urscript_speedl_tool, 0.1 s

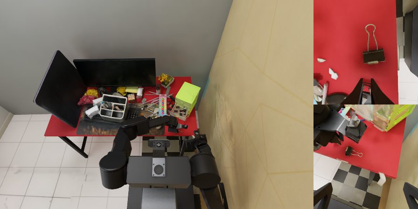R 220 1208 490, -25 62 75, 95 0 32, 99. L 95 1286 600, 10 98 18, -17 20 -97, 11. Camera 1323, -2 84 54, 100 3 0

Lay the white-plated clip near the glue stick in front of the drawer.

speedl(in_tool([0.000, 0.000, 0.000, 0.00, 0.00, 0.00]), a=5) # right
rq_move(4) # right
speedl(in_tool([-0.008, -0.006, 0.026, 0.00, 0.00, 0.00]), a=5) # left
rq_move(255) # left
